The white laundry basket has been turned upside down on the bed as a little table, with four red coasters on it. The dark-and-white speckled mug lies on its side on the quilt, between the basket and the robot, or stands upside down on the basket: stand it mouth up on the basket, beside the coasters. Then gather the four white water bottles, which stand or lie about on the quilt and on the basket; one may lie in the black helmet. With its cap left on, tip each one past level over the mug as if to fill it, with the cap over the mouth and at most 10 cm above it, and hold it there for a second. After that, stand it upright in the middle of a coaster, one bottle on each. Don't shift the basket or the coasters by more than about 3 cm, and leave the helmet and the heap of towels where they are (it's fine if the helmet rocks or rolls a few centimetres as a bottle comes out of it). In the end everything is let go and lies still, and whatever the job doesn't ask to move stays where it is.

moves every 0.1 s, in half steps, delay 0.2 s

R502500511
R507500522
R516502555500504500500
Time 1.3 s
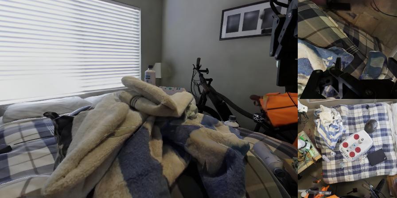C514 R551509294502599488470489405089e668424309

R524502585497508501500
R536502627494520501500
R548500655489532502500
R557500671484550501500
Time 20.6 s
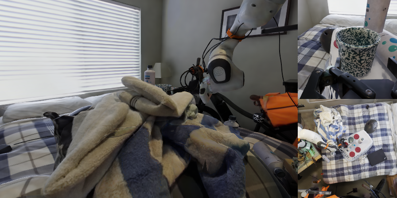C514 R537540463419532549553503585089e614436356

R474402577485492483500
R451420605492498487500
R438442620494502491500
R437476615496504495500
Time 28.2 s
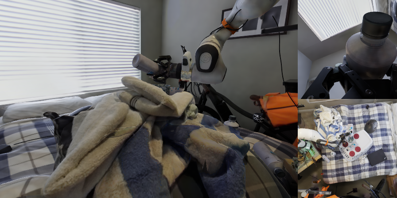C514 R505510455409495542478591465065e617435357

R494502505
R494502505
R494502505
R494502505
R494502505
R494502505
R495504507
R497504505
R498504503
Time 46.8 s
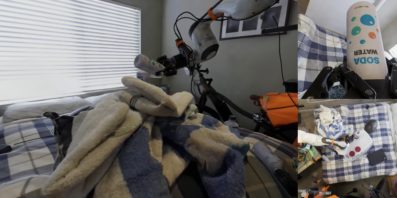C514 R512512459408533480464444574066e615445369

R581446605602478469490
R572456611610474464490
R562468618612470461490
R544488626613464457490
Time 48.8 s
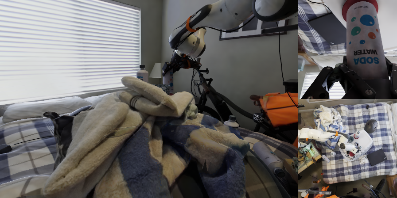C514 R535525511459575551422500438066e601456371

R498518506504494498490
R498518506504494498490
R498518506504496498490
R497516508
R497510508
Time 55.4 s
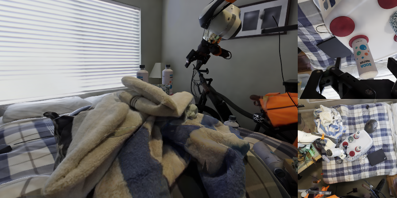C514 R572515481460585534417482447089e625429349

R645574343450532485500
R643578346453534484500
R641586349455534484500
R636590353459536481500
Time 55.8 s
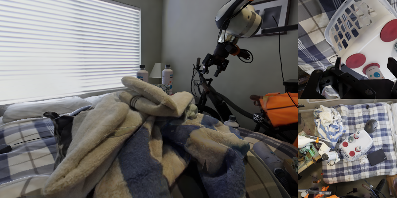C514 R593524465471594518409478465089e634424343

R631600357463538479500
R625608363466540479500
R617620367470540477500
R611626375473540476500
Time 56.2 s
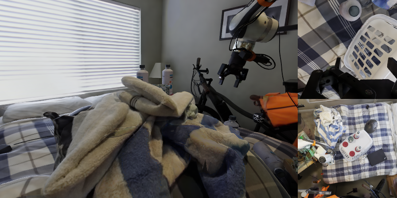C514 R613538450482598506402483486089e639423340

R608632383478540475500
R606638389481540475500
R605640395485534475500
R604640399487530476500
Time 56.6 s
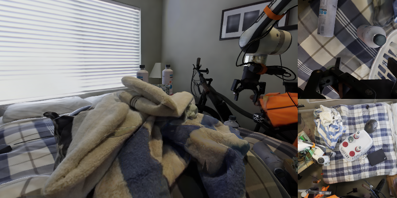C514 R629556436493600497400493507089e640423341

R592624410490520483500
R579608418492514487500
R556580437496508492500
R536558447495504497500
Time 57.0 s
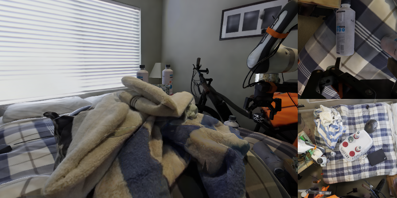C514 R643574425501600493402503519089e637425347

R519534459
R507520469
R501512471
R498508472
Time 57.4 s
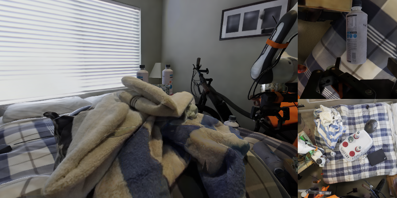C514 R648580422504600492402505521089e635427351

R498508472
R498508472
R497508476
R497504483
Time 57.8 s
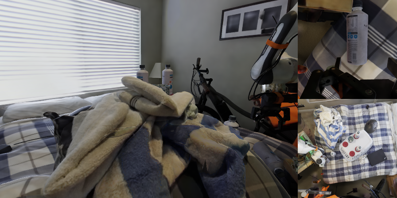C514 R648581421504600491402505521089e635427351

R497500491
R495496497
R496496499
R497494501
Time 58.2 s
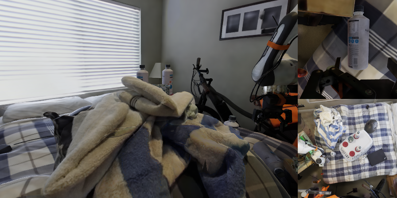C514 R648582419503599490402505520089e635427351

R497494501
R498496499
hold
hold
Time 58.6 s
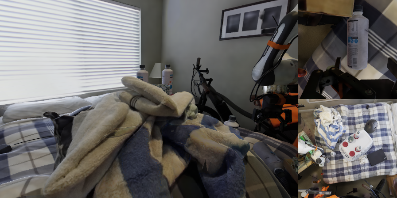C514 R647581419503600491402505520089e636427351

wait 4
R503514499
R503528499501500498500
R503568492507500497500
R505606486511498495500
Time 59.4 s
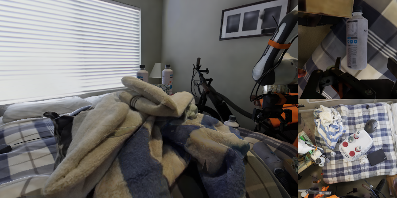C514 R647581418502600491402504521089e635428352

R510640482509496494500
R515662481506496492500
R517656490501496491500
R517644497499498494500
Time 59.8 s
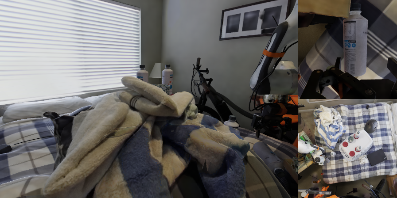C514 R646594416501600498402502520089e633433360

R510616510
R507592517
R504564519
R502546518
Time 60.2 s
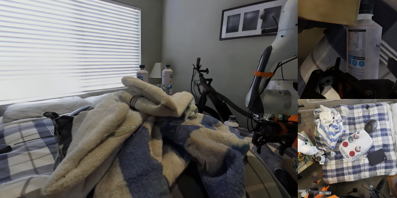C514 R648611413504600497402504519089e633443374

R499532516
R498524513
R499520512
R500520510
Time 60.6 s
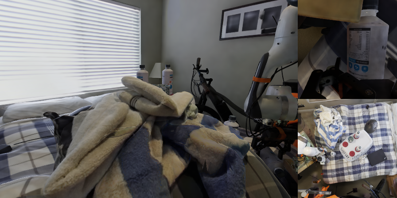C514 R648614414503600497402504520089e634447378

R502518508499500497460
R503516507499500497460
R502510504501500498460
R501504503501500498460
